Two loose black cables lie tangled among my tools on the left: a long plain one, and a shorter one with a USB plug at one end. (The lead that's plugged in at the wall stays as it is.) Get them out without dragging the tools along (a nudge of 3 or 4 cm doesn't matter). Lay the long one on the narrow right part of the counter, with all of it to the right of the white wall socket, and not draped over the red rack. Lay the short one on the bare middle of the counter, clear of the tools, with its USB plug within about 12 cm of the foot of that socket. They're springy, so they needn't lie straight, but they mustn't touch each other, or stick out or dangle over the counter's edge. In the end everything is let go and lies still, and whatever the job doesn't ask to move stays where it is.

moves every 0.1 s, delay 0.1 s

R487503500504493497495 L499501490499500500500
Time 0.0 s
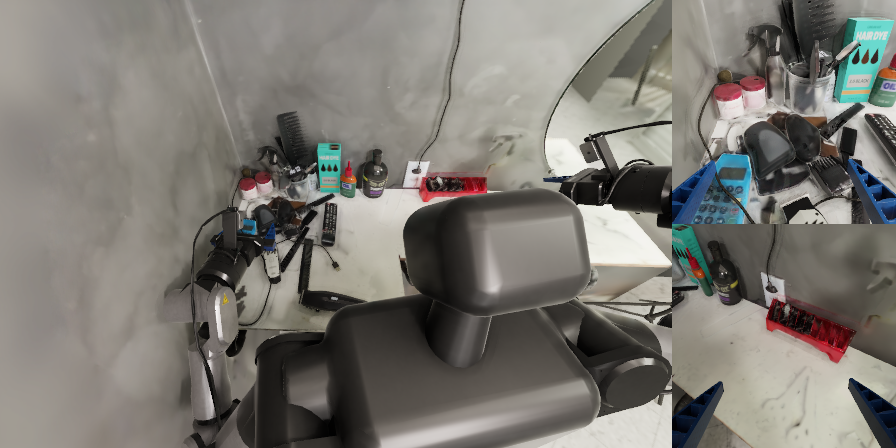C550 R624615375456558569585502552101e660616279 L444645372512526596599498488101e447662251

R473505499507486495495 L498502481498499501500
R454509498511477492489e500502501 L496504475497499501500
R443511499515470490492e500499505 L497504473497499501500
R439517497514468488487 L495505473497498501500
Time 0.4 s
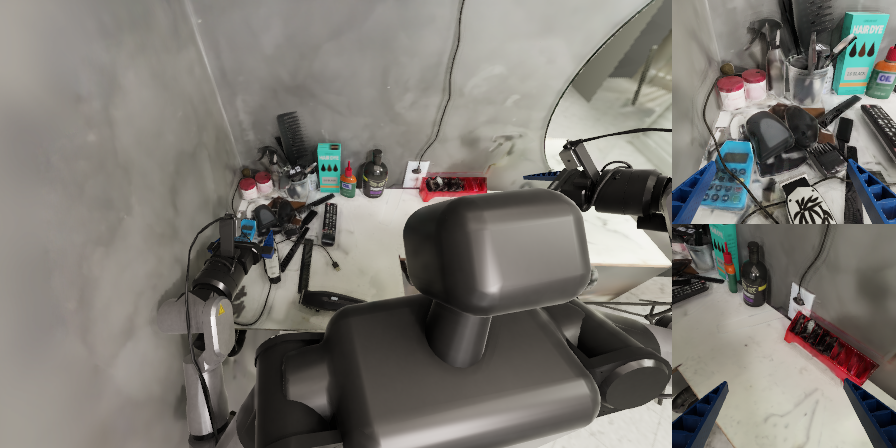C550 R608618375442553562564482575089e659617281 L443646363511528595599499489101e448660245

R437515497515468488491 L496504473497498501500
R435513497516467488487 L496504473497499501500
R436514497516467488491 L496504473497499501500
R437515496515467487487 L496505476497498500500
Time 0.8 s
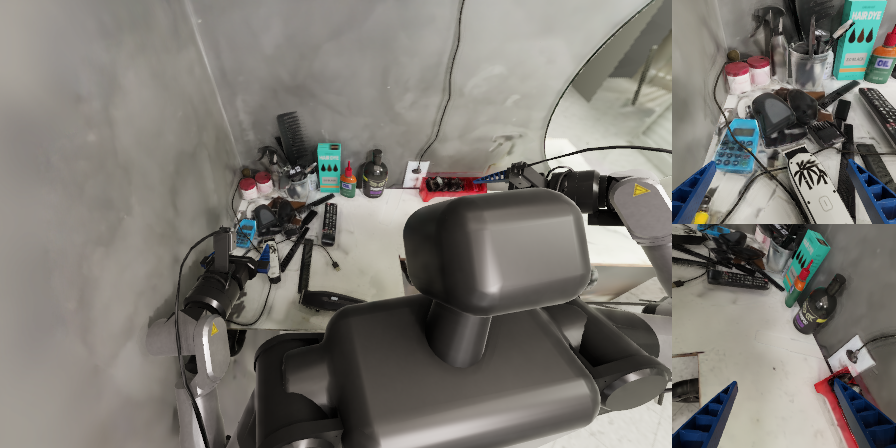C550 R582624375427553543518454587073e659612292 L442647353509532594600500491101e450658235

R438515495515467485491 L497504479497499501500
R444514494514471486488 L499502488
R465509496510482490492 L499501496
R471508497509484491500
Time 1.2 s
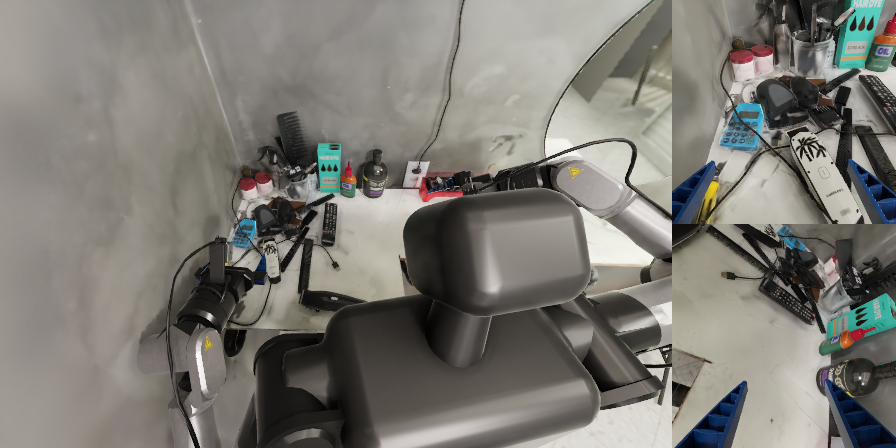C550 R561630373424560523476440576058e655602308 L441648348508534594600501492101e452656230

R473506498508485491500
R458509494512478487493e469525554
R444512491517470484493e451528566
R436513486518467482491
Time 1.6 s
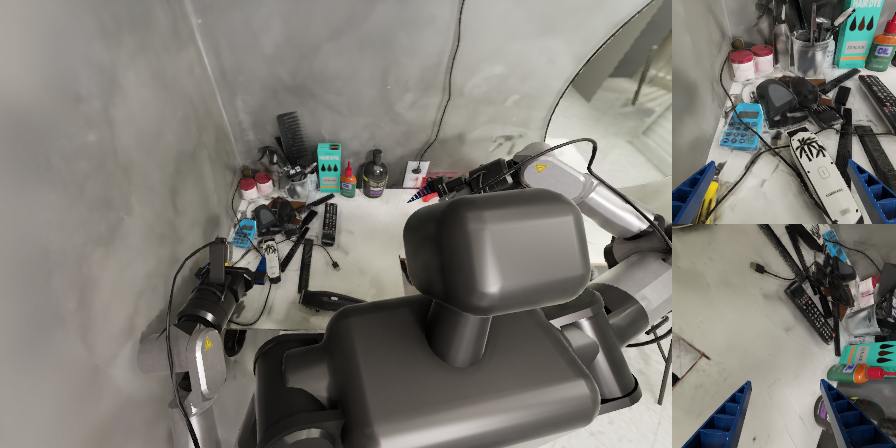C550 R547636371432572512443437553052e643604324 L441648348508534594600501492101e452656230

R438514486518468480494
R441516484518470478492
R443518483518471477494
R445519482519470477492e420471525
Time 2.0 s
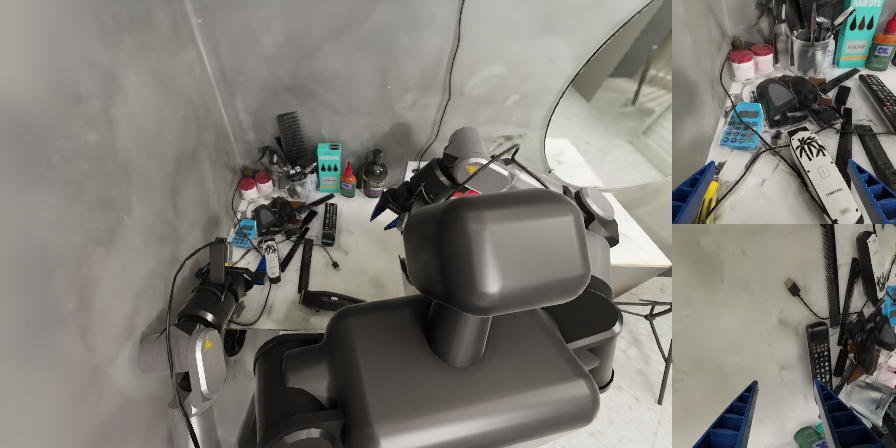C550 R524644366454589507412454507042e616604345 L441648348508534594600500492101e452656230

R446520482519471477495e417468514
R454518486517475479493
R458516487515478481500
R470512492511485487500
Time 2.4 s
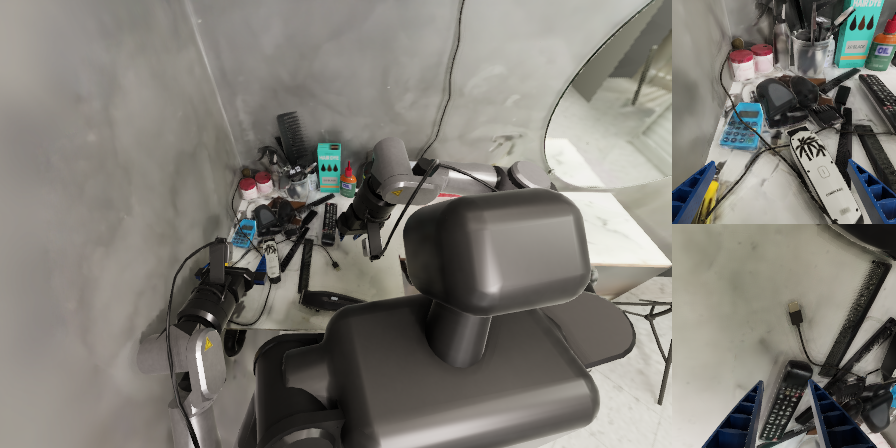C550 R505652361479596516407485465033e587595350 L441648348508534594600500492101e452656230

R479508493508489491500e465480490
R491504498504495495500e484484494
R497500501502498498500
hold
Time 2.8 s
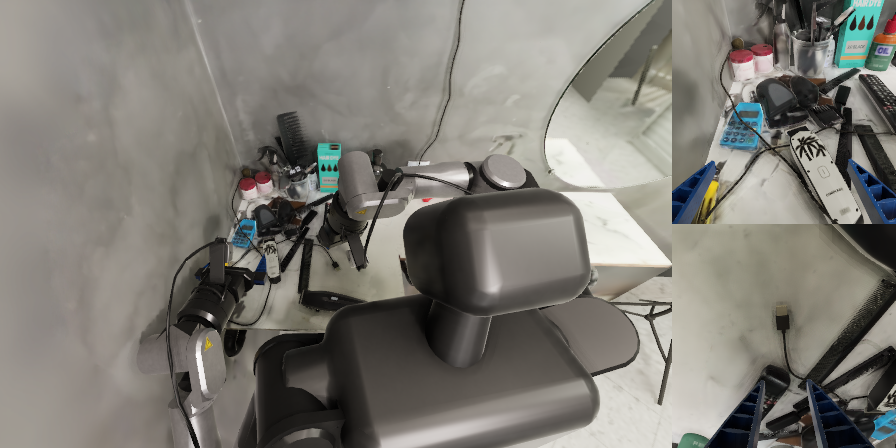C550 R499654359485597521410495456033e576590347 L441648348508534594600500492101e452656230

hold
hold
R497515503501499499495
R494530506501497499495
R494542506500496498493
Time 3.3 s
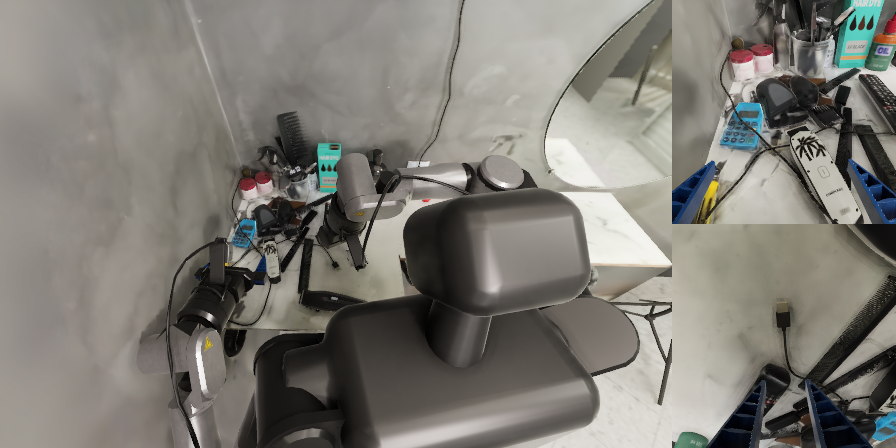C550 R498659361484596522411496454029e574592347 L441648348508534594600500492101e452656230

R494545507500497498500e490510499
R496537505e491503498
R499525507
R499511504501500499475
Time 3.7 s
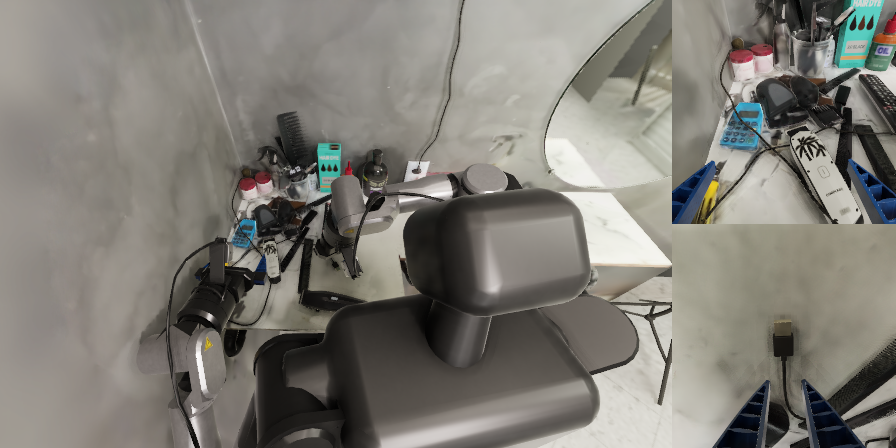C550 R496673364485597522413498451025e572596347 L441648348508534594600500492101e452656230

R500505500500500499475
R500501500500500500487
hold
hold
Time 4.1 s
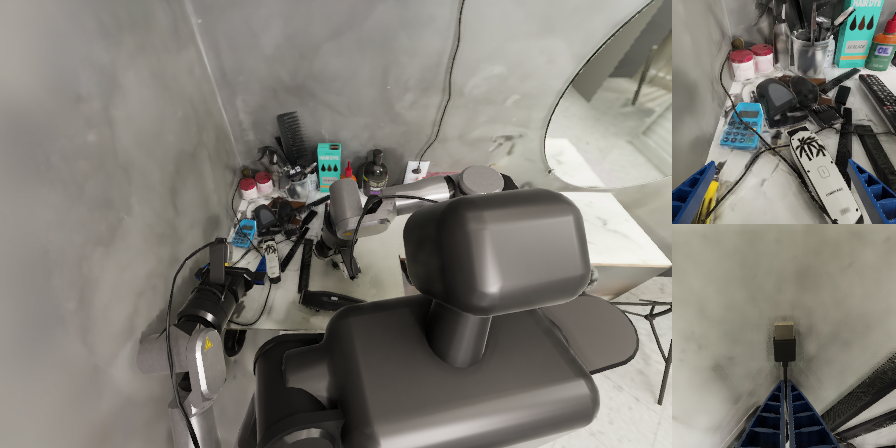C550 R496674364486597522413498451002e571596347 L441648348508534594600500492101e452656230

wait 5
R502488503502492499499
R503476507503484499499
R505469515506475500498
R508470521508468499498e525480503
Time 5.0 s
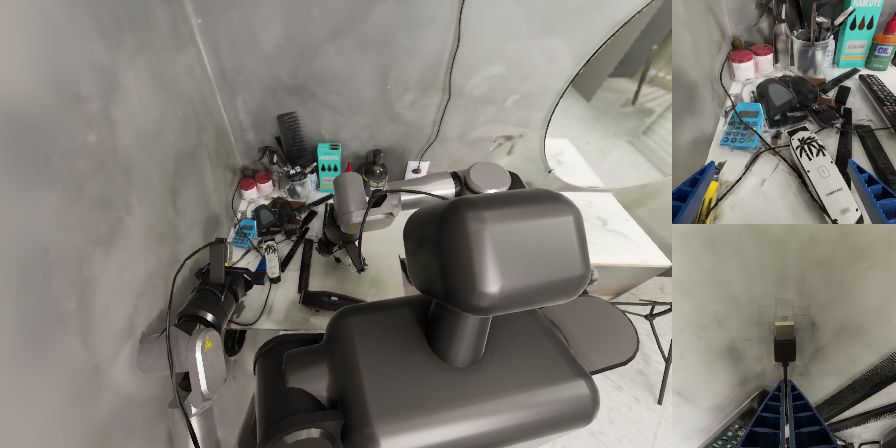C550 R497668367483596522426502432002e576594348 L441648348508534594600500492101e452656230

R513480526509465499499e529486504
R515487530511464499499
R515495525508471499499
R512498519506478499499
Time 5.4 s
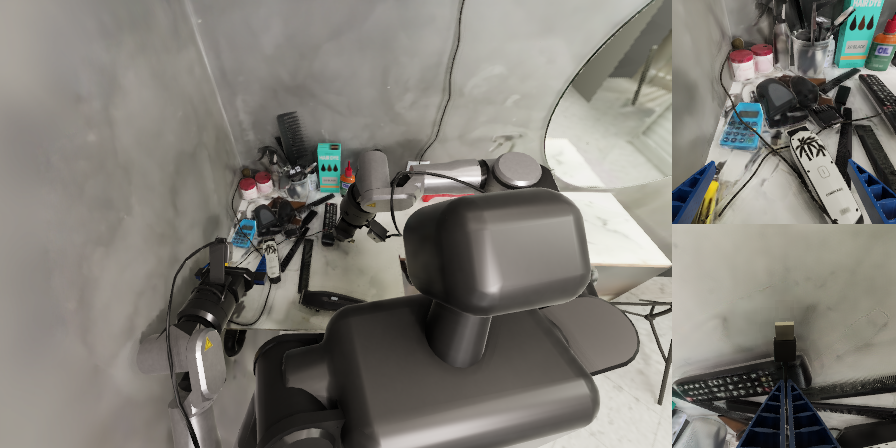C550 R503662377473593524469515406002e586590349 L441648348508534594600500492101e452656230

R505498509503489500498
R501498503
R498498499
R498498500
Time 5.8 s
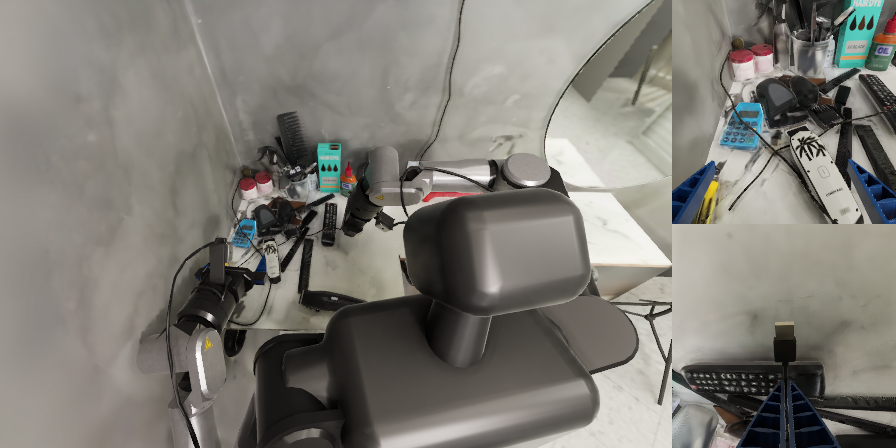C550 R505662379471593524478518404002e590591349 L441648348508534594600500492101e452656230

R498498500
R498498500
hold
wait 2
R511495503501498500498
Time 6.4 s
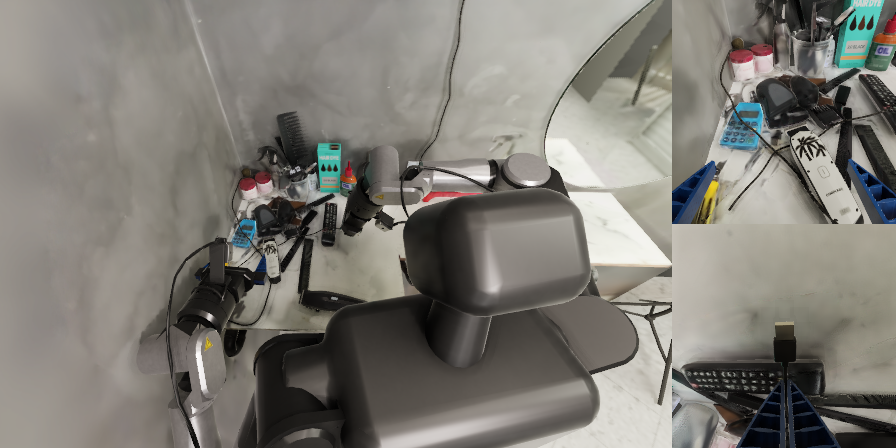C550 R504662380471593523478517404002e592590349 L441648348508534594600500492101e452656230

R523489506503496499498
R535484511504495499498
R540482511505494498498
R543481512505494498498
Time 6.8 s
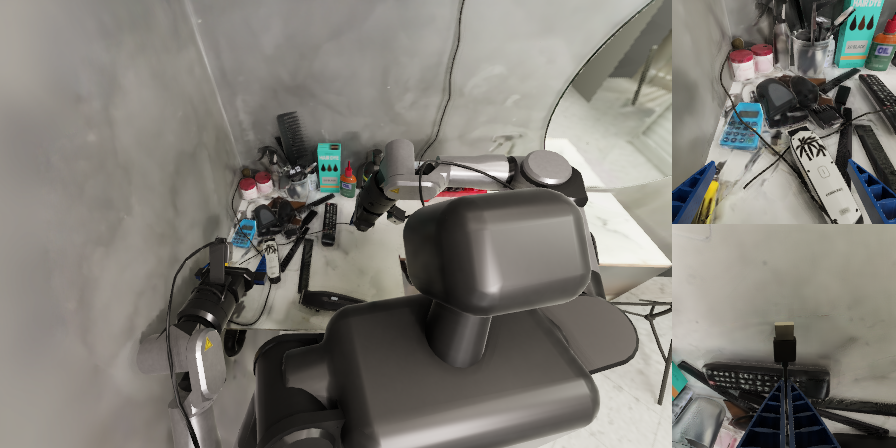C550 R516656382470592526486523404002e601588348 L441648348508534594600500492101e452656230

R542481511505493498498
R541476509506494499498
R540472507507494500498
R536464502508493501498
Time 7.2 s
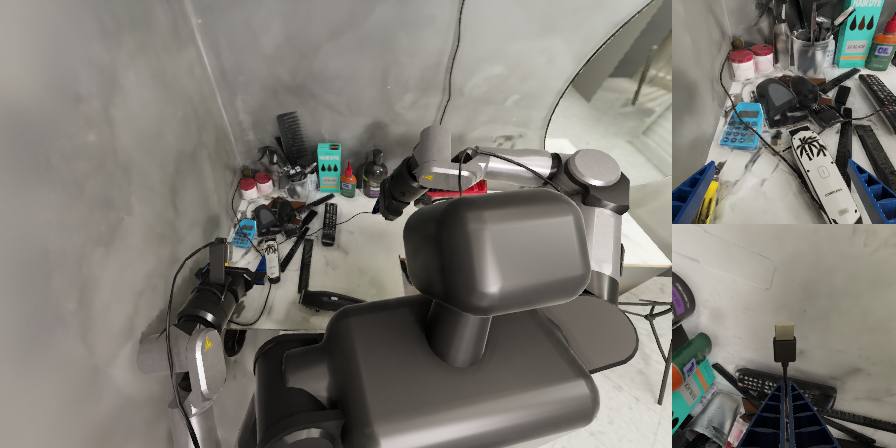C550 R532646385469590530498531405002e616584342 L441648348508534594600500492101e452656230

R533458499509494501498
R525451493511494502498
R518447489512495503498
R512444484512495504498
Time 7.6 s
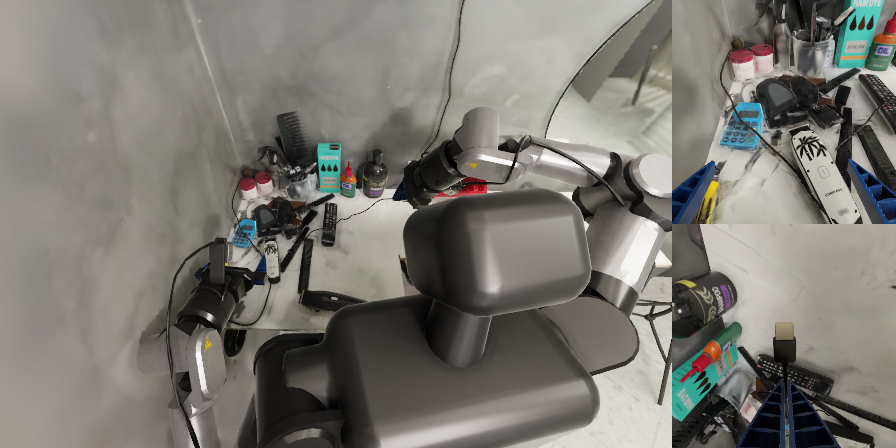C550 R542628383464584540505544410002e629579333 L441648348508534594600500492101e452656230

R509442482511495504498e520490479
R508441481512495504498e517492480
R507442481512495505498
R507447483511496504498
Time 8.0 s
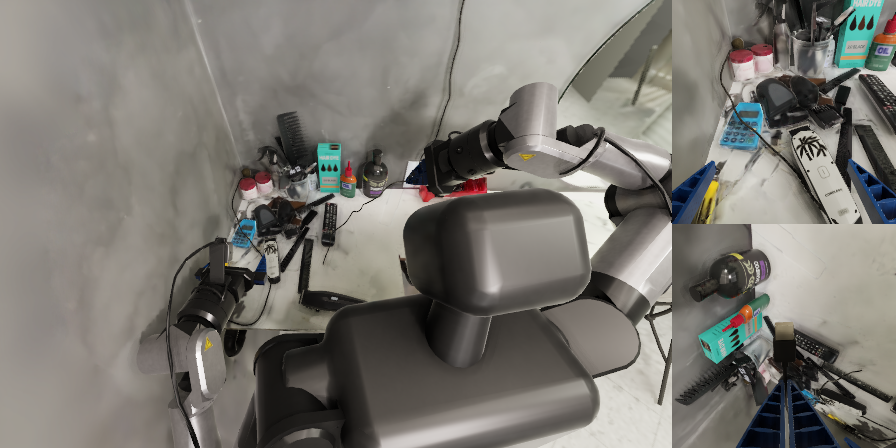C550 R545605375456575549508558419002e636574325 L441648348508534594600500492101e452656230

R506451485510496504498
R504463488507497503498
R504474492505499502498
R502487496503500501498
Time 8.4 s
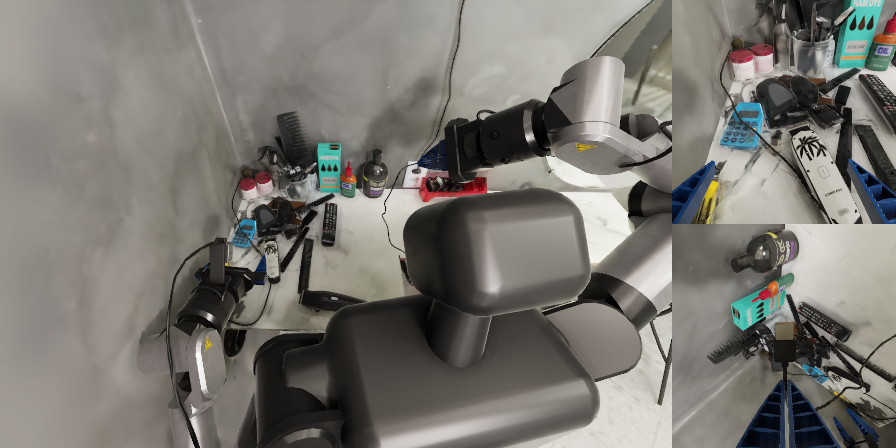C550 R547590370451568554509566426002e639572320 L441648348508534594600500492101e452656230

R502495499
hold
hold
hold
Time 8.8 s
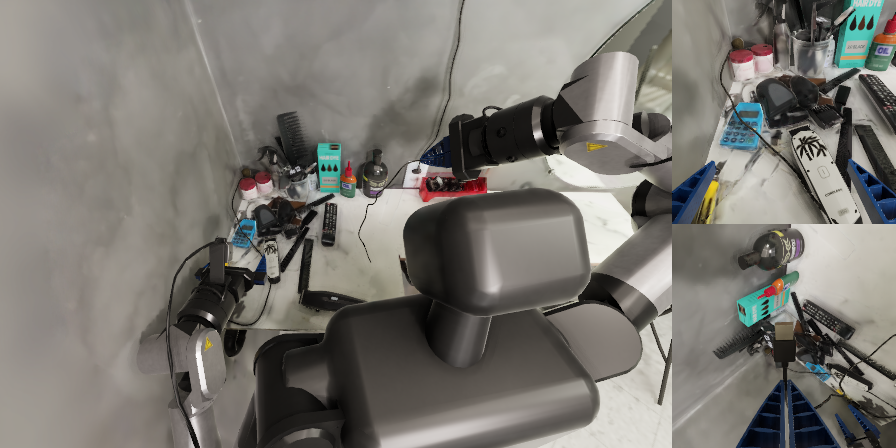C550 R547589369450567555509567426002e640571319 L441648348508534594600500492101e452656230

hold
hold
hold
hold
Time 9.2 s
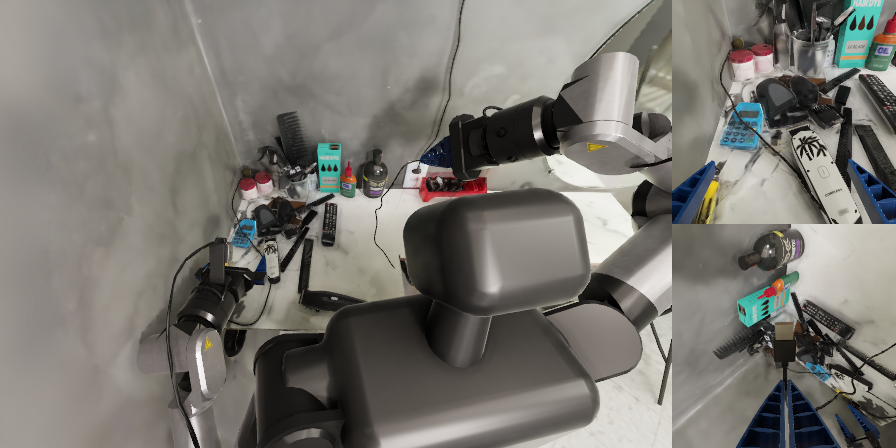C550 R547589369450567555509567426002e640571319 L441648348508534594600500492101e452656230

hold
hold
hold
hold
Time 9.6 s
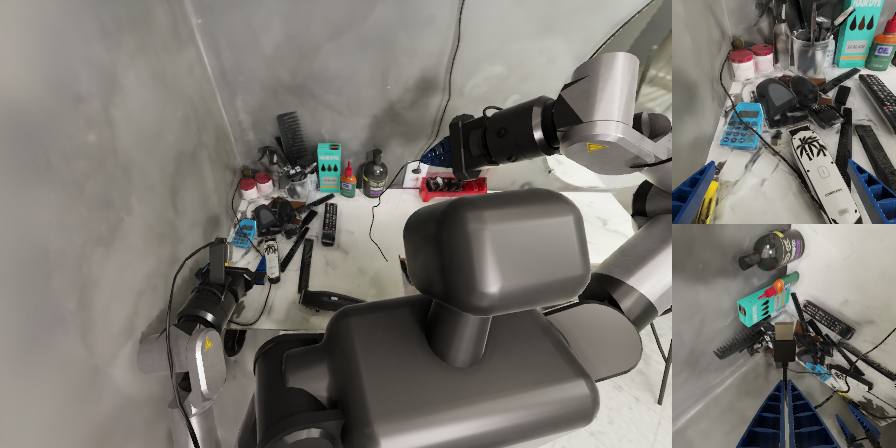C550 R547589369450567555509567426002e640571319 L441648348508534594600500492101e452656230

hold
hold
hold
hold
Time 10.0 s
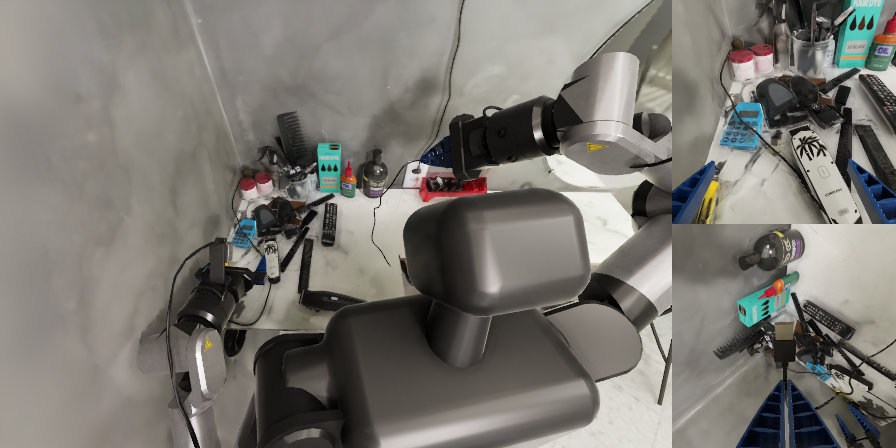C550 R547589369450567555509567426002e640571319 L441648348508534594600500492101e452656230

hold
hold
hold
hold
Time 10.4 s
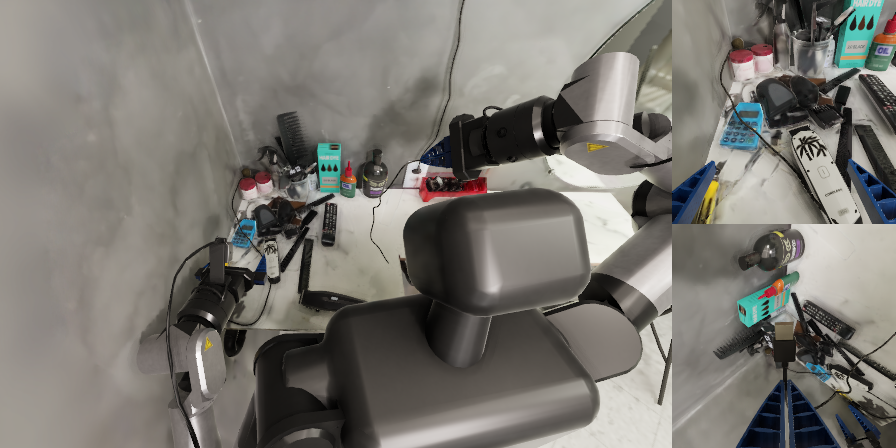C550 R547589369450567555509567426002e640571319 L441648348508534594600500492101e452656230

hold
hold
hold
hold
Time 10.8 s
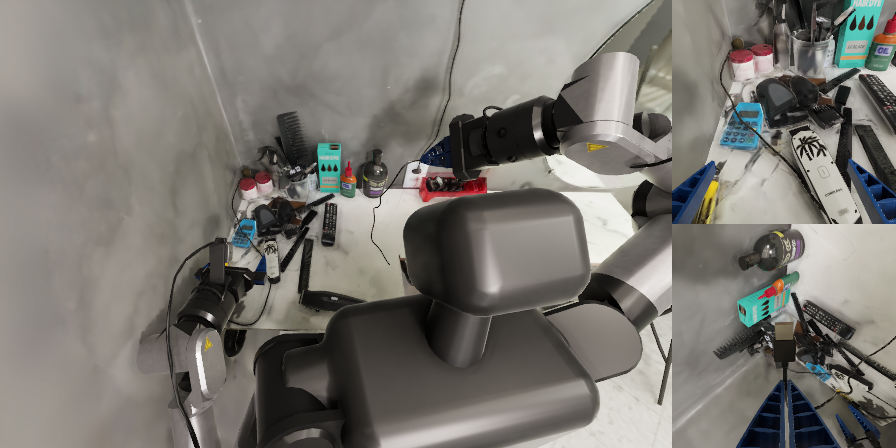C550 R547589369450567555509567426002e640571319 L441648348508534594600500492101e452656230

hold
hold
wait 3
R495511508500500498498 L501487497505500499500
R490522515499501496498 L502474494509500499500
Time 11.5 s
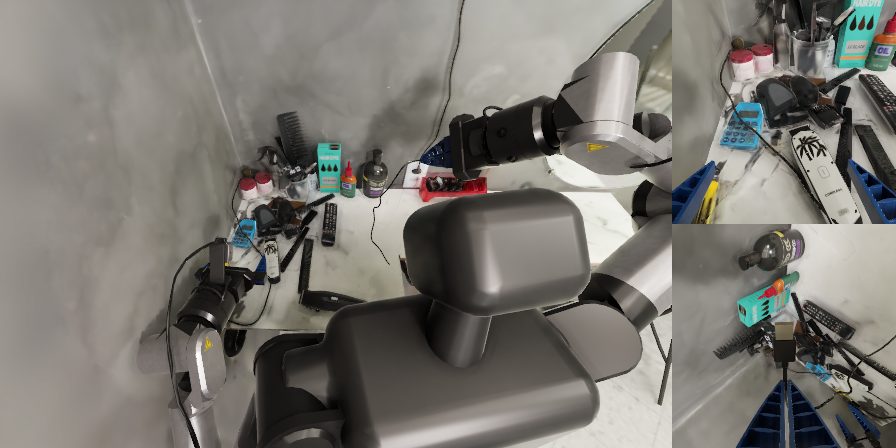C550 R547589371451566556509568427002e638572321 L441646347508532594600500491101e453657230

R487535520497502494498 L502461491513500499500
R487538523498503493498 L503454489515501499500
R491541529498503492498 L501452486516500499500
R496542534497503491498 L500452485516500499500
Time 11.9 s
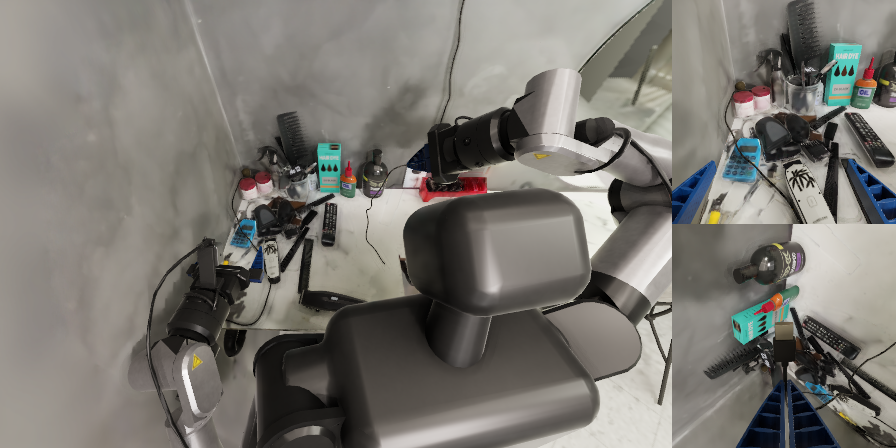C550 R542602381459571557512566426002e632573328 L443629343510512599599499490101e458658228

R502543540497504491498 L500453483515500499500
R506543544497505490498 L500452482515500499500
R509546543497505489498 L500453480515499500500
R510548541497504489498 L499454478515499500500
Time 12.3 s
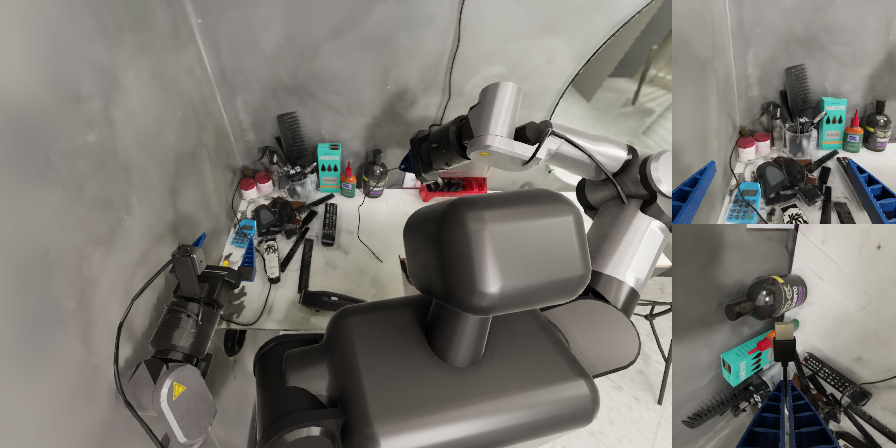C550 R544618398473577558516563424002e625577336 L443610335510491599599499490101e462660228

R511551537497503490498 L499454476515500499500
R512553534497503490498 L499455475515500499500e505502501
R512555530496502490498 L498457473515499499500e505502501
R511554528497502491498 L497459472514499499500
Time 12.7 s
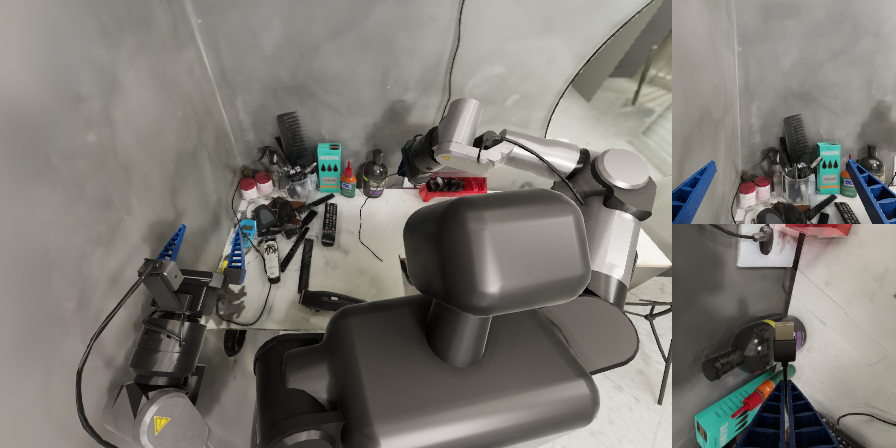C550 R549637413486582556522558421002e617584342 L443592325510470595599500489101e464661229

R510551523497502492498 L497459470515499499500
R509549518497501493498 L498459469515499499500
R506543513498501495498 L498462469514499499500
R506541509498500495498 L498464470513500499500
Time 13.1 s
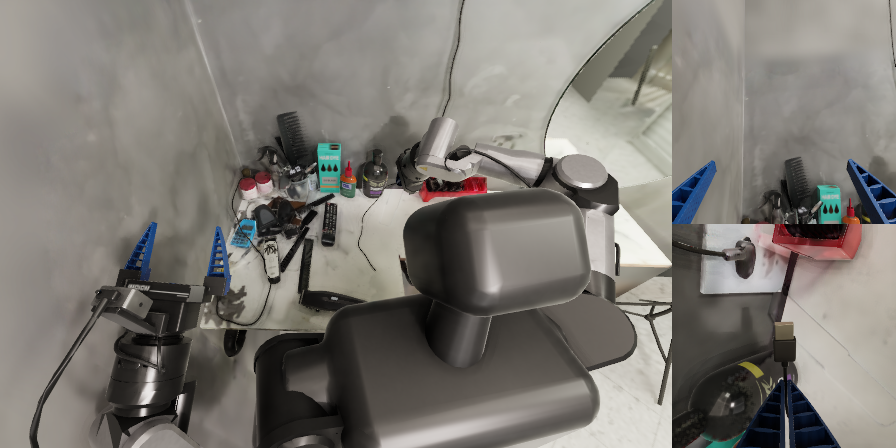C550 R553655421495584555525554420002e611591346 L442576313509452587600500490101e464663231

R504538506498500496498 L498473477510500499500
R504537505499500497498 L499480484507500500500
R503532504499500498498 L500490492503500500500
R504528502498500497498 L500496497
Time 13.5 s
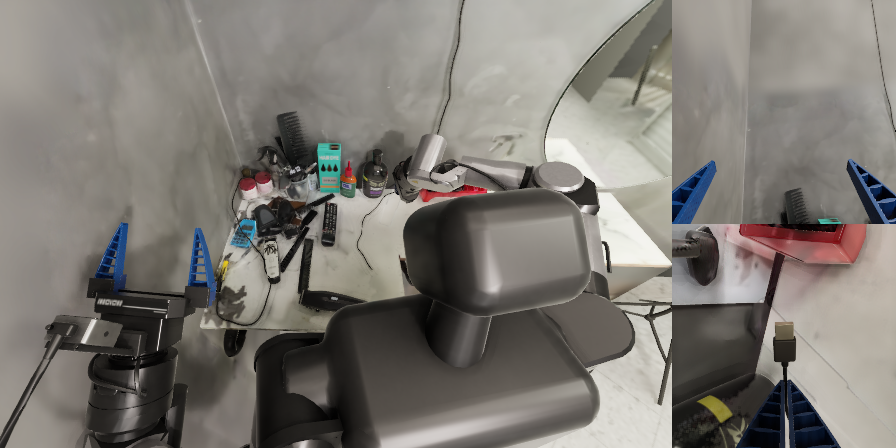C550 R554667424498584554527552419002e608596348 L442567306508443582599500490101e463663233

R502517501
R501508499
R500503499
R501503499
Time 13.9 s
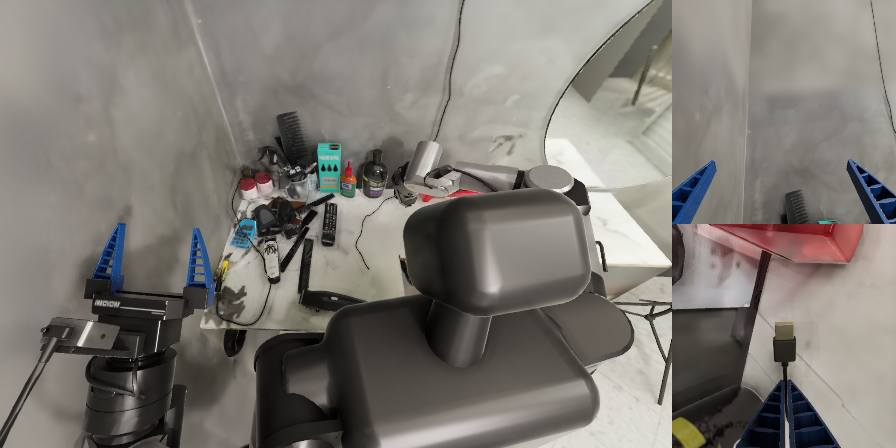C550 R554671425499585553528551419002e607598349 L442567306508443582599500490101e463663233

R501503499
R501503499
R500503499
hold
hold
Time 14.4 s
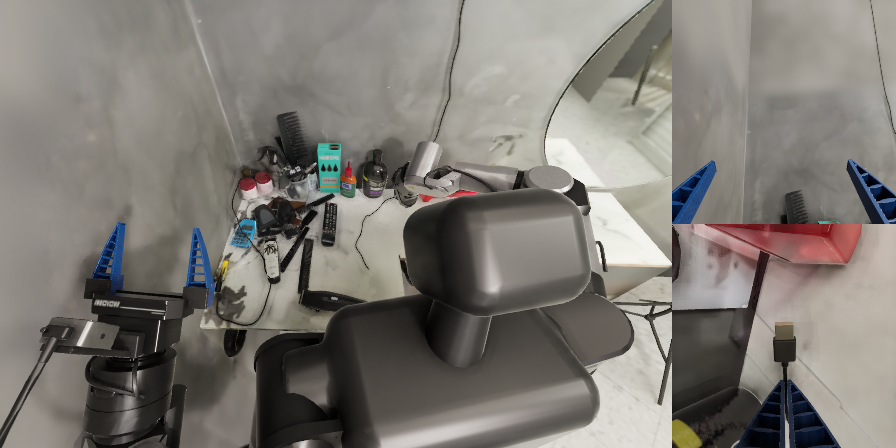C550 R554671424499585553528551419002e607599349 L442567306508443582599500490101e463663233

hold
hold
R500500500500500500520
R500500500500500501520
R500500500500500501515
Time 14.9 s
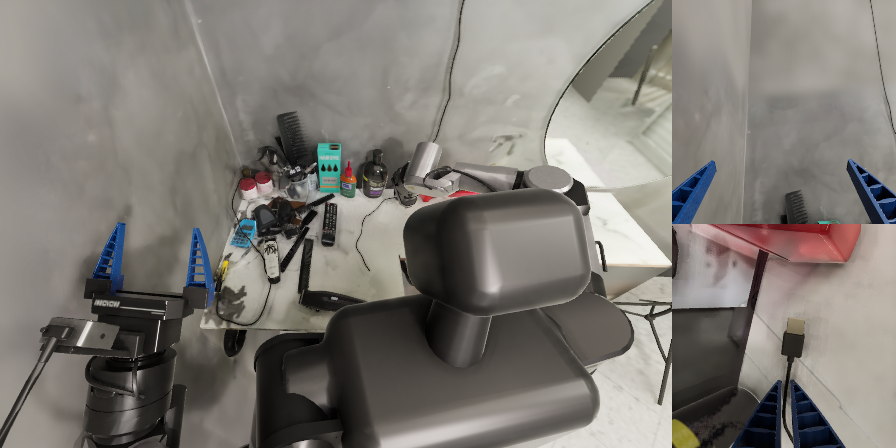C550 R554672424499585553528551419019e607599349 L442567306508443582599500490101e463663233

hold
hold
hold
hold
